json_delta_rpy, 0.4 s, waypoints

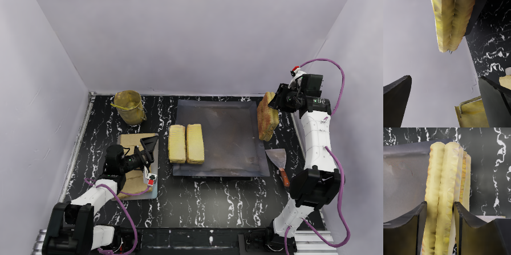R 491 -336 270, 74 16 -66, -2 -97 -25, 35. L 351 164 159, 52 -82 -24, -4 26 -97, 87. Camera -82 31 985, 53 -2 -85, 0 -100 3

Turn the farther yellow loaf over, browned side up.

{"right": {"position": {"x": 0.9, "y": 1.9, "z": 0.4}, "rotation": {"roll": 2.3, "pitch": 0.5, "yaw": -0.5}, "grip": 0.68}, "left": {"position": {"x": -0.2, "y": -0.4, "z": 0.3}, "rotation": {"roll": 0.2, "pitch": 0.1, "yaw": 0.1}, "grip": 0.99}}
